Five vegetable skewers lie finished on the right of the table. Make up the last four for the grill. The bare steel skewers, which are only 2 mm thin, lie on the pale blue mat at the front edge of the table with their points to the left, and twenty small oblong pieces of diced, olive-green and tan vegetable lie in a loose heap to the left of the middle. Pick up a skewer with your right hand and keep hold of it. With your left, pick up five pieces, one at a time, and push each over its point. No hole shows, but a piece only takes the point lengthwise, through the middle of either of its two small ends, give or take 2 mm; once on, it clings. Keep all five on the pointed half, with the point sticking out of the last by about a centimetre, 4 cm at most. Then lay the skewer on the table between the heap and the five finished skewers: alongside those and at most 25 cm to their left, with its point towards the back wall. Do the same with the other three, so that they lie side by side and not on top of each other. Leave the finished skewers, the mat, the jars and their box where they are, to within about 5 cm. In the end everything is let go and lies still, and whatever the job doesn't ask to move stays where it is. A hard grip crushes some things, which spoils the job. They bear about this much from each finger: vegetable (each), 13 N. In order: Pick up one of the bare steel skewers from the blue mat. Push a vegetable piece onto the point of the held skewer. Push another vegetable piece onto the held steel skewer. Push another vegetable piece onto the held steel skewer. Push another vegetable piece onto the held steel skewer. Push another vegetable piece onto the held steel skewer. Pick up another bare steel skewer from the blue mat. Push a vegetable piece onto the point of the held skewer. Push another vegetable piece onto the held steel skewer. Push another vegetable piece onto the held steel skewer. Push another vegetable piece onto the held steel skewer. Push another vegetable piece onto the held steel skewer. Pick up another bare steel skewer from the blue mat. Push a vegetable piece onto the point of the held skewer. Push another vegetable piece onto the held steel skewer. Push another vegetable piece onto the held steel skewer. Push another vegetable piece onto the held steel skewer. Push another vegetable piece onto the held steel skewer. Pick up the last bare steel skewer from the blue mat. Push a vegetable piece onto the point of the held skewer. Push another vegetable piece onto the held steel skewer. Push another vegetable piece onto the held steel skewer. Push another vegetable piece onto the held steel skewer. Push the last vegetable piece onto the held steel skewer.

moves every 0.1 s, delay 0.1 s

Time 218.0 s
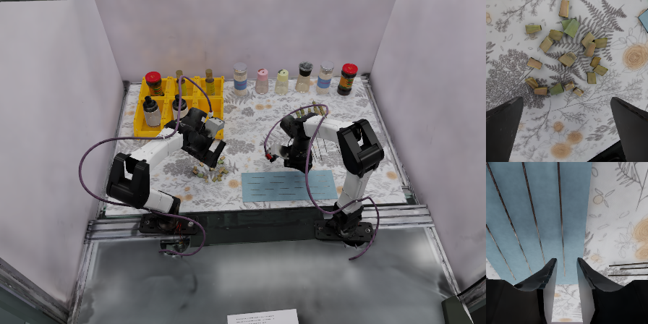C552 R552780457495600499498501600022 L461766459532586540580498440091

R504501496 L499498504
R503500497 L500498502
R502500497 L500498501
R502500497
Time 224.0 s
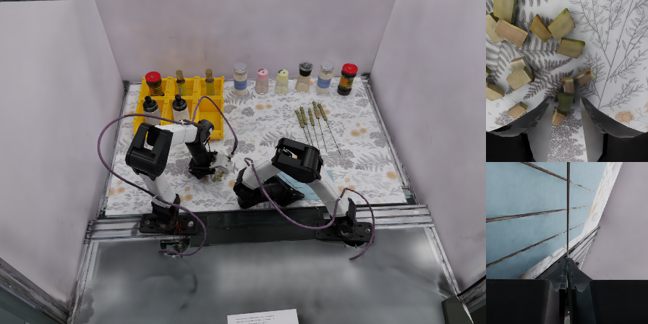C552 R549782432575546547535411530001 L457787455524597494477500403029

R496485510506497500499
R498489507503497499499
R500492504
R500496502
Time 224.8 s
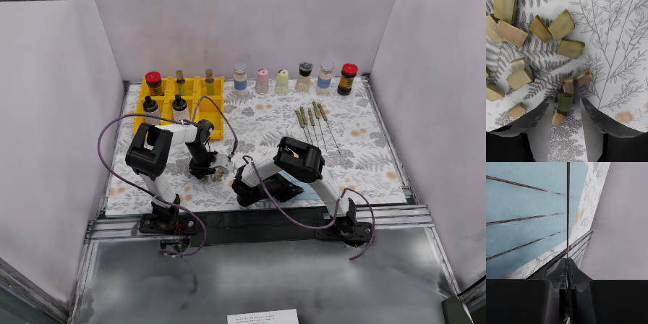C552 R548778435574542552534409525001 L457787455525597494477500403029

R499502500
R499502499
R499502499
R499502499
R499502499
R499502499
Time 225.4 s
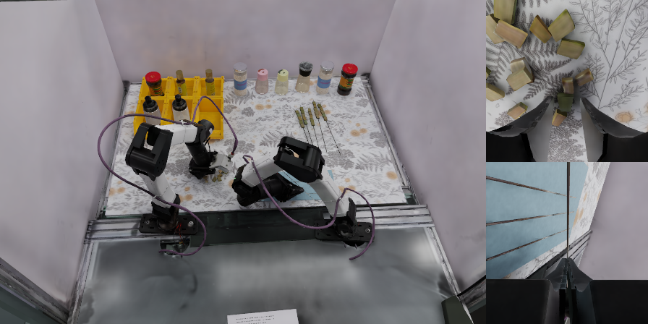C552 R548777435574542552533409526001 L457787455525597494477500403029

R499502499
R499502499
R499502499
hold
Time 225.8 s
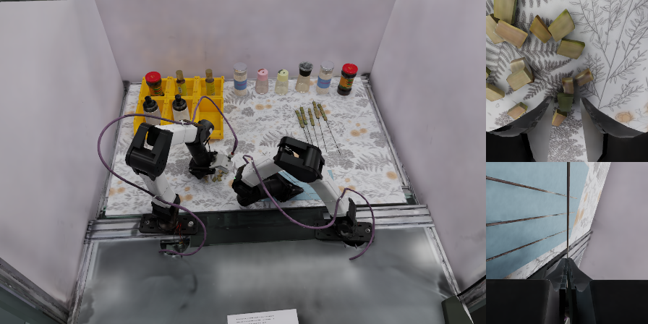C552 R548778435574543552534410526001 L457787455525597494477500403029

hold
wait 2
L500500500500500501495
L500500500500500501495
L499500500500500500494
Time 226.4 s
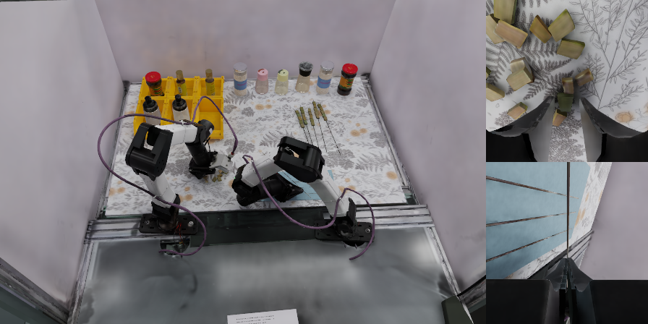C552 R548778435574543552534410526001 L457787455525597494477500403027

L499500501500500500494
L499500501500500500494
L500500500500500500494
L500500500500500500494
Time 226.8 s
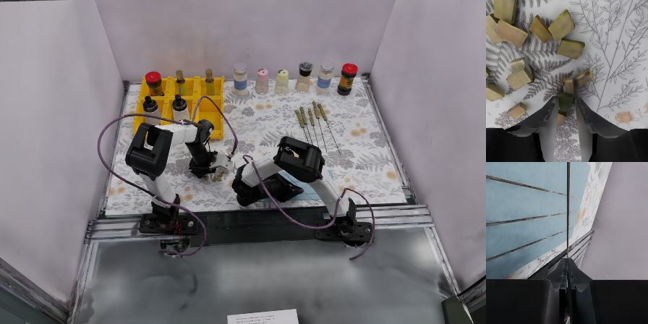C552 R548778435574543552534410526001 L457787455525597494477499403019

L500500501500500500494
L500500500500500500495
hold
hold
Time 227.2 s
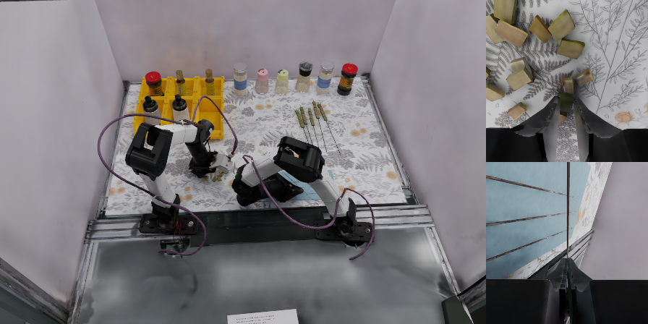C552 R548778435574543552534410526001 L457787455525597494477499403016

L500500500500500500507
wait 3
L502487501
L504475502
L523472514501498500500
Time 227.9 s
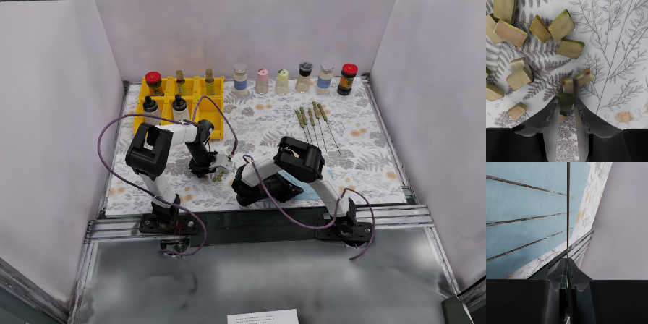C552 R548778435574543552534410526001 L457787455524597493477499403015

L542473527502496499500
L558481534502495500500
L562491535500493501500
L561494536500491501500
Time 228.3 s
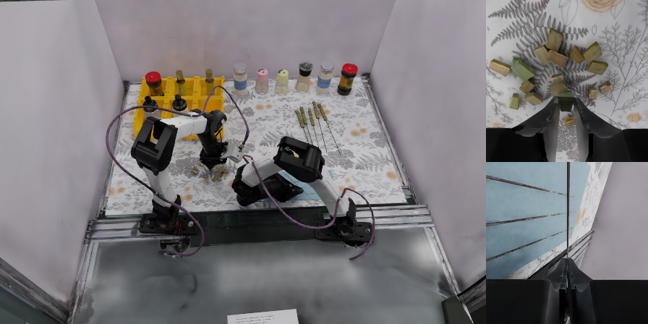C552 R548778435574543552534410526001 L469780461525597493477499403015

L561492538501490501500
L561490540502489501500
L561491539502490501500
L557492536502490501500
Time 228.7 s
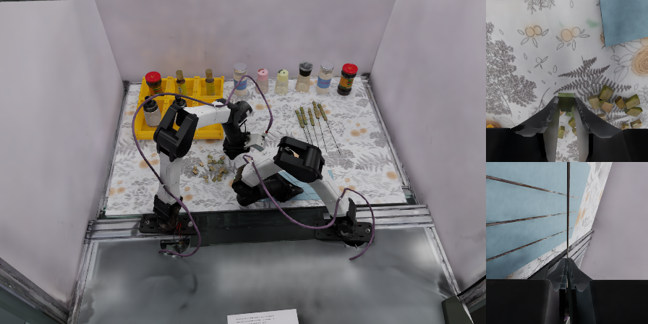C552 R548778435574543552534410526001 L487779471526596494481499402015

L552493533501491502500
L540493526501492502500
L530493520501493502500
L514495510500495503500
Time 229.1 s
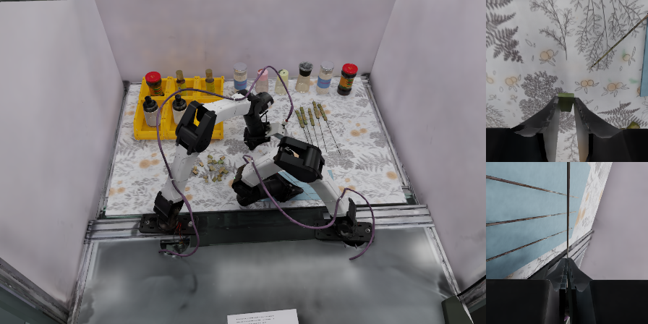C552 R548778435574543552534410526001 L507778483527596496488500401015

L505495506501496503500
L500496504501497502500
L499497504502498502500
L501497505
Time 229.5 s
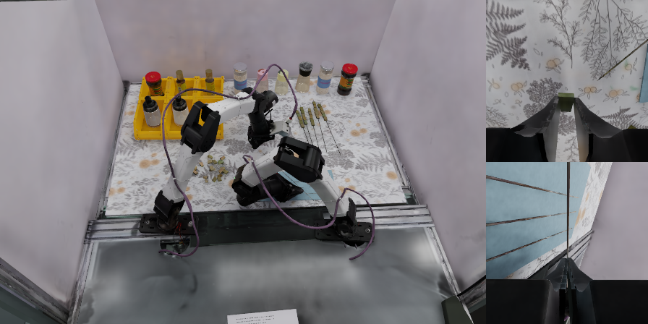C552 R548778435574543552534410526001 L509778484526597495491498400015

L501496506
L502497505
L502498504
L501500502
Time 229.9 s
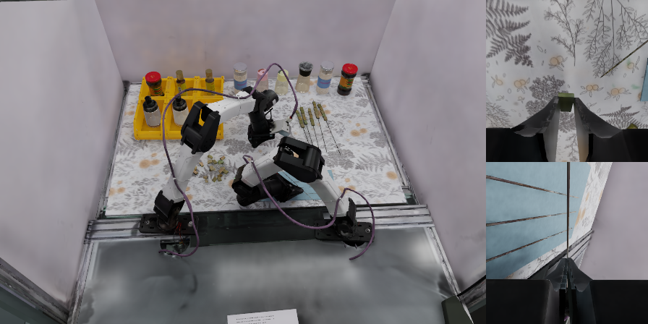C552 R548778435574543552534410526001 L509777485525597497492499400015

hold
hold
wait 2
L501499498500511500500
L500498496500522500500
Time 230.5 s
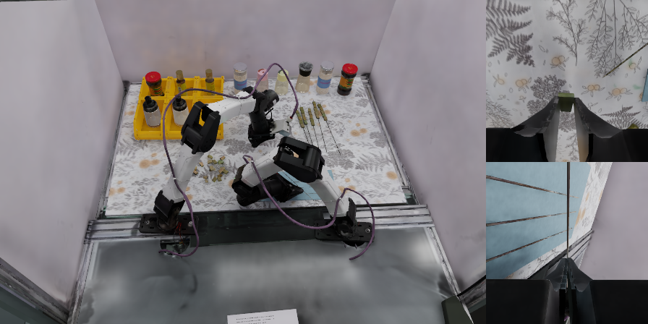C552 R548778435574543552534410526001 L509777485524597498492500400015

L499497493500538501500
L498497489500550501500
L501497485499550501500
L503498481498546501500
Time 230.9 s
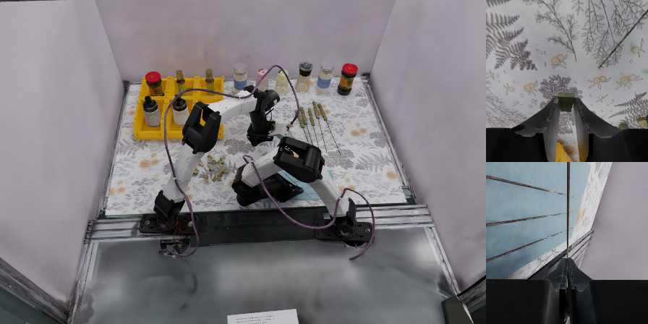C552 R548778435574543552534410526001 L509776485521598494464502407015

L508499479497535500500
L510500479497525499500
L508500483497516499500
L504500488497509499500
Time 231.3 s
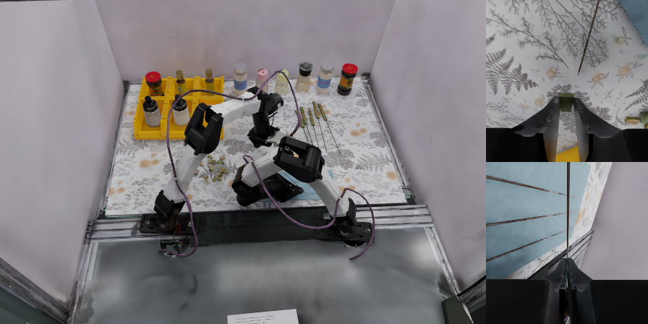C552 R548778435574543552534410526001 L512775481517598488436502423015

L500500492496506499500
L499500494496504499500
L499500494496503499500
L500500494497503499500
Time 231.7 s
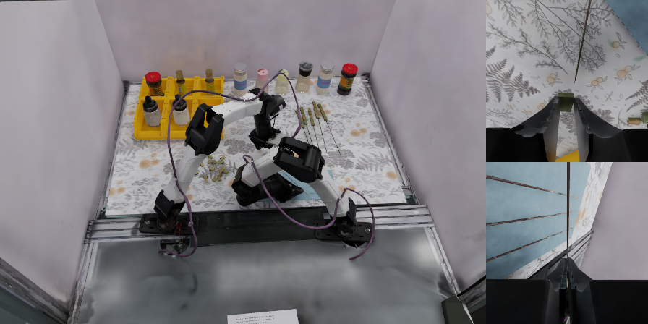C552 R548778435574543552534410526001 L513775480517598487433502426015

L500500495497502499500
L500500497
L499500498
L499500499
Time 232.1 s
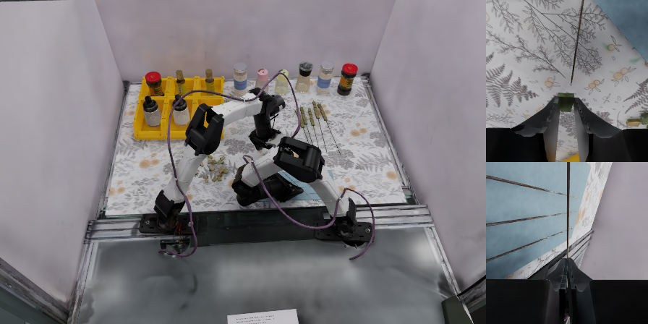C552 R548778435574543552534410526001 L513775478517597484431500427015

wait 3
L498502501
L496503500
L496503500
L496503500
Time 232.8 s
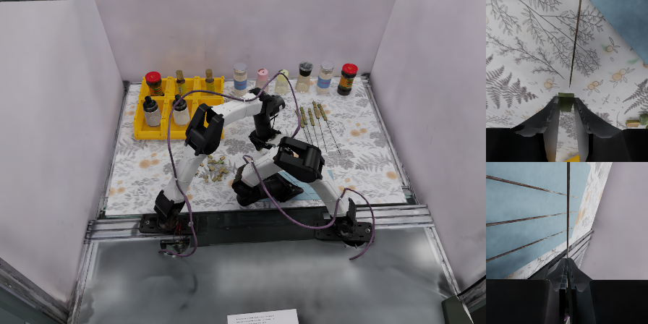C552 R548778435574543552534410526001 L513776478517597483431500428015

L496502500
L496502500
L496502500
L496502500
L497500500
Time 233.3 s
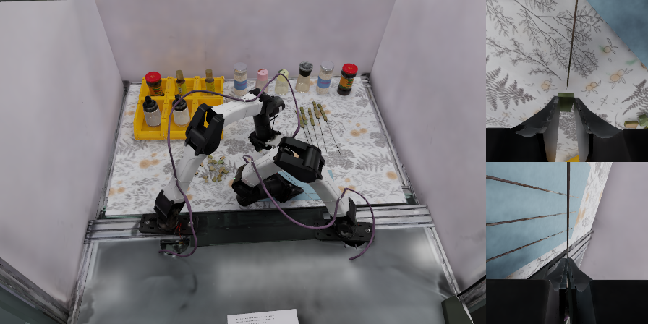C552 R548778435574543552534410526001 L513776478517597483431499428015

L499497502
L500496503
L500495503
L500496502
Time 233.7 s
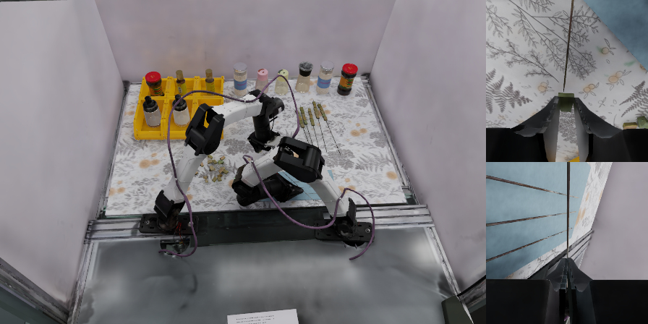C552 R548778435574543552534410526001 L512778477516597482431498428015

L500495501
L500495500
L500496500
L500498500
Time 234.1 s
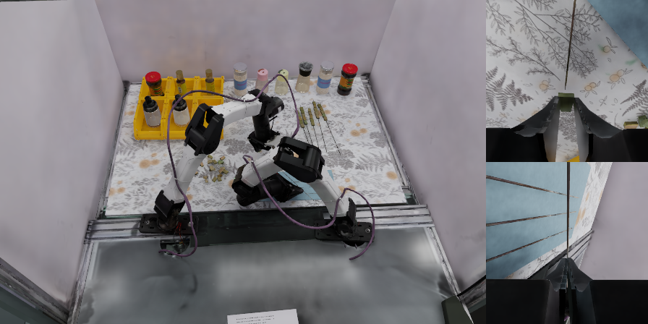C552 R548778435574543552534410526001 L512777478517597483431499427015

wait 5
L502501497
L504501495500501501500
L507501491500503501500
L510502488500504501500
L513501484500505501500
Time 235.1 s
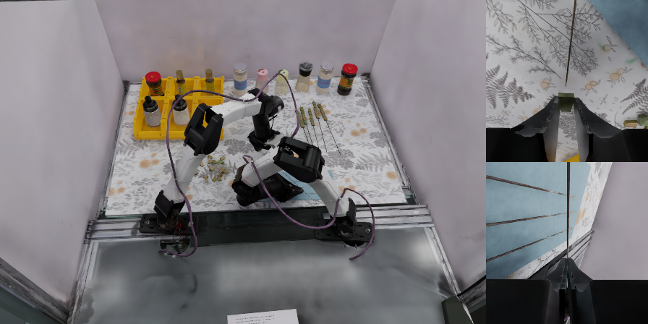C552 R548778435574543552534410526001 L512776478517597483431500428015

L516502480500507501500
L517502478500507501500
L516501479500507501500
L511502484500505501500
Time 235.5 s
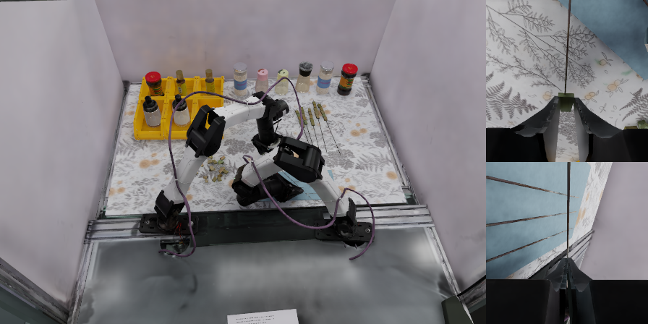C552 R548778435574543552535410526001 L516776474516597483428500431015

L508501489500503500500
L506501492
L505501494
L504501494
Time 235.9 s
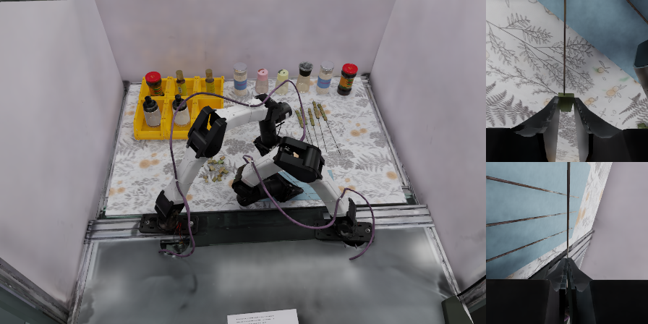C552 R548778435574543552535410526001 L517776471515597483426500433015

L504501494
L504500495
L504499496
L503498498
L502499499
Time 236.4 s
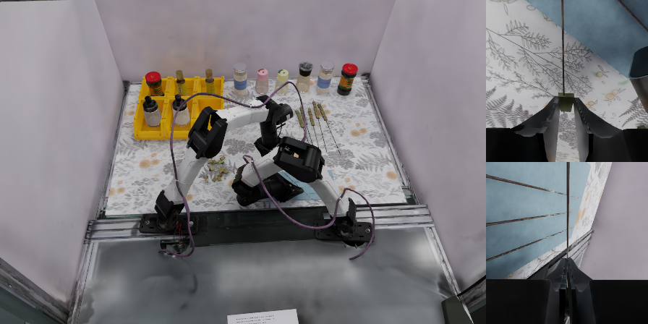C552 R548778435574543552534410526001 L518777470515597482425499434015

L501498500
L500498501
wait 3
L504499497500501500500
L507499493500502500500
L510499490500504500500
L513499487500505500500
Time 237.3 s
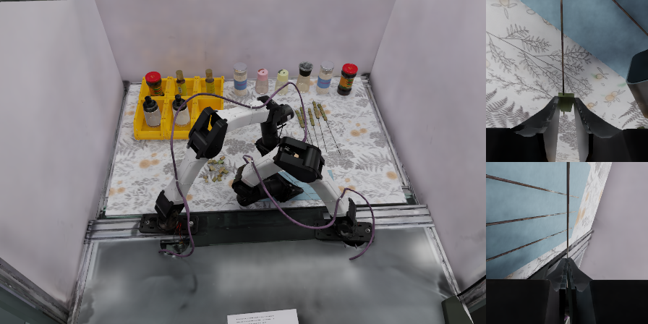C552 R548778435574543552534410526001 L519777469515597482424499435015

L514499487500504500500
L514499487500504500500
L513499490
L512500492
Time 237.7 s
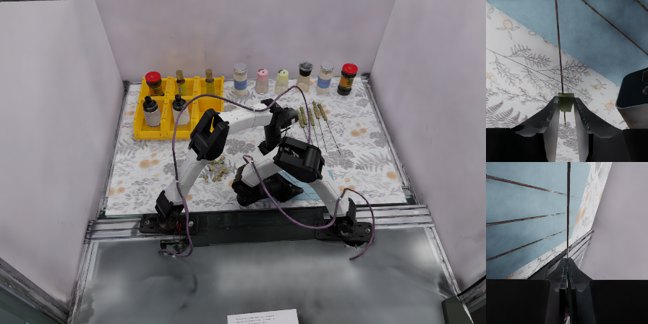C552 R548778435574543552534410526001 L522777465514597482422500438015

L509500495500500500514
L507502497500500500512
L505502499500500500509
L503503501
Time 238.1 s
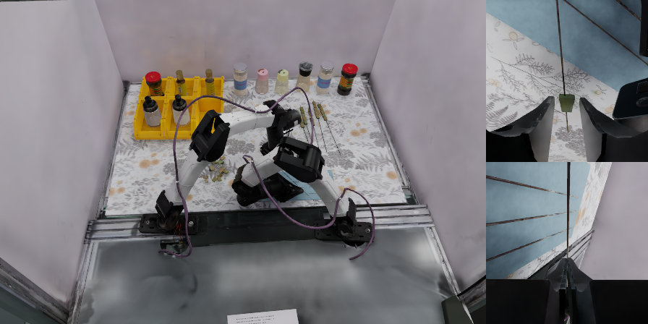C552 R548778435574543552535410526001 L524776463515597482421501438027

L502503502
L502503501
L500503504
L497504506499499501500
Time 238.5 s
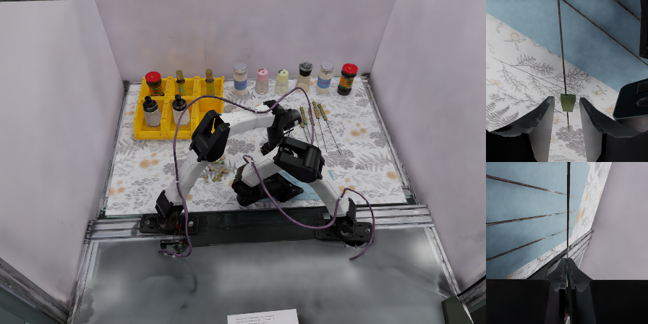C552 R548778435574543552534410526001 L525775463515597482421501438027

L492505510499497502500
L488507514499496502500
L479499526499493502500
L471491536499490502500
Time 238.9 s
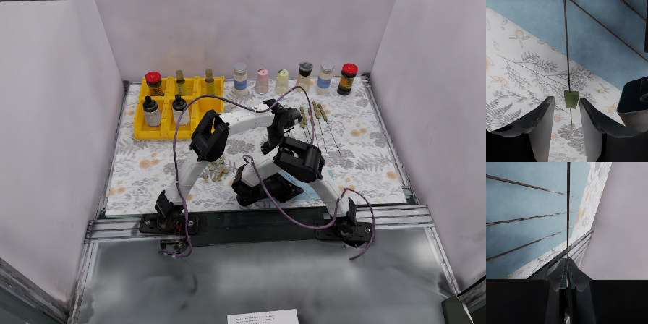C552 R548778435574543552534410526001 L524775465516597483422502437027

L457488537498480501500
L446490533498472501500
L434501514497457502500
L430505501498446500500
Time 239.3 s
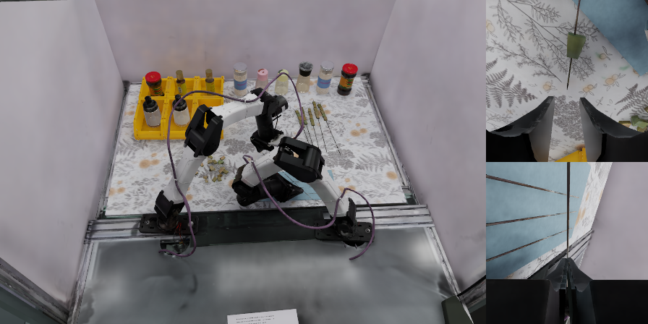C552 R548778435574543552534410526001 L512773475518597484436499423027

L432507495501438498500
L436510499503434497500
L441514505505435497500
L444517507505438498500
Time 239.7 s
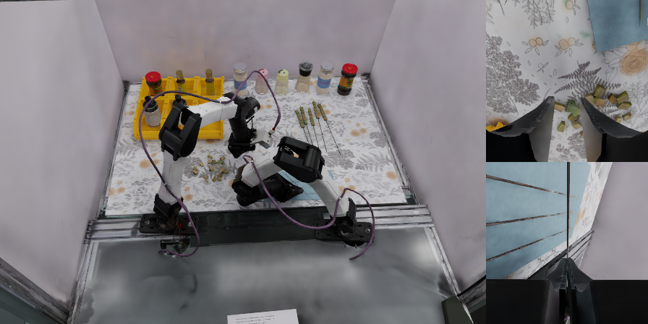C552 R548778435574543552534410526001 L492774470522597490479495402027

L460520509505453499500
L474520510505467500500
L488516511505481500500
L492512509504489501500
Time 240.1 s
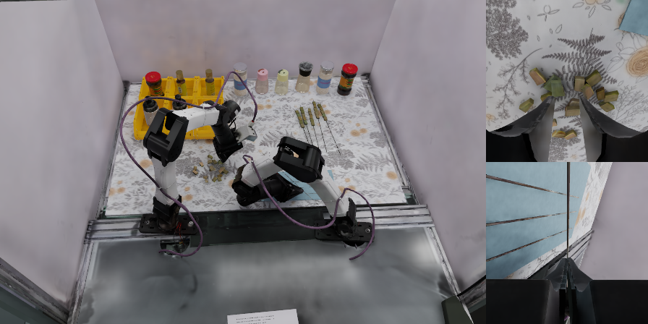C552 R548778435574543552534410526001 L478778469525597503528496404027

L492507508504493501500
L492506507503495502500
L491506506503496502500
L490506505502497502500
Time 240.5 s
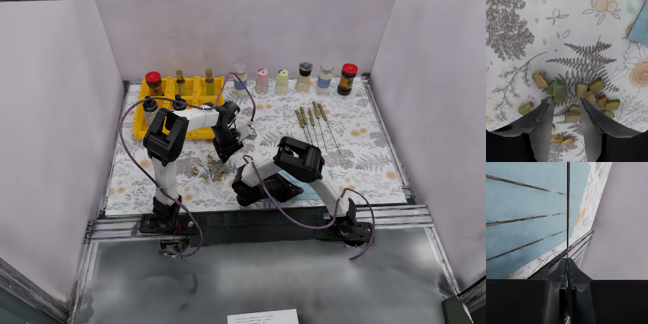C552 R548778435574543552534410526001 L478780470526596507535497406027

L491505504502498502500
L495502503
L498500502
hold
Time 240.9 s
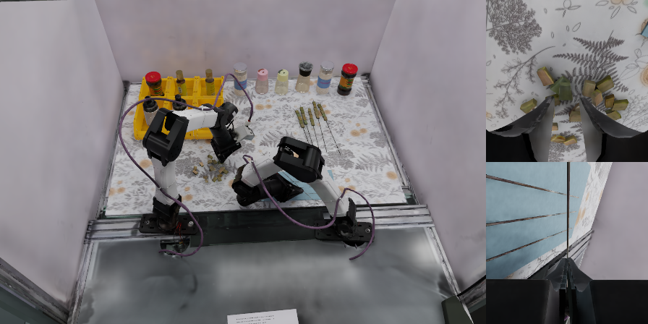C552 R548778435574543552534410526001 L475781471524597508538499407027

hold
hold
hold
hold
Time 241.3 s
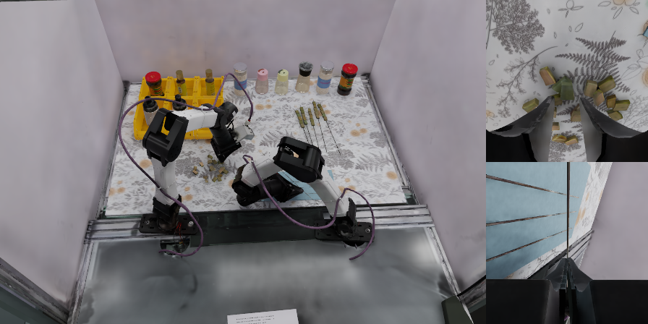C552 R548778435574543552534410526001 L475781472524597509538500407027

hold
L501503500500500499500
L502505502501500499500
L503507504502499498500
L504505505502499498500
L504506505
L503507504
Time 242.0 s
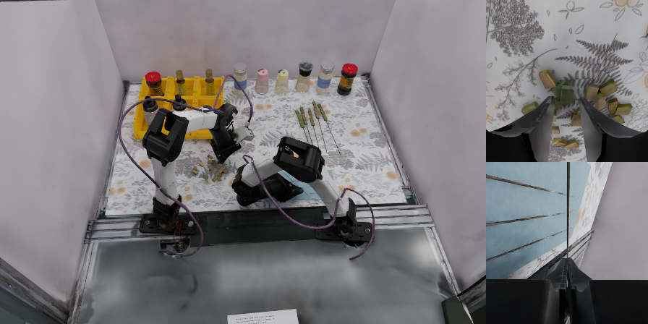C552 R548778435574543552534410526001 L475782472524597510538500407027

L501509500
L498510497498499501500
L498508497
L500505499
